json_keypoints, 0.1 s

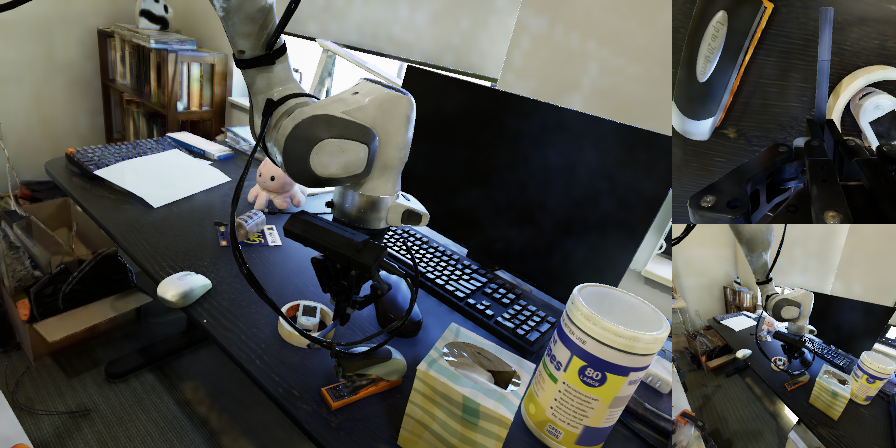R 524 -174 67, -1 -1 -100, -13 99 0, 8. Camera 59 -482 483, 72 54 -43, 65 -75 15
{"arm": {"points": [525.8, -173.6, 186.9, 526.1, -187.9, 67.0, 522.5, -160.4, 66.9]}}

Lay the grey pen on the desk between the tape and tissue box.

{"arm": {"points": [525.6, -187.6, 179.7, 525.5, -198.1, 59.8, 525.0, -178.1, 59.7]}}
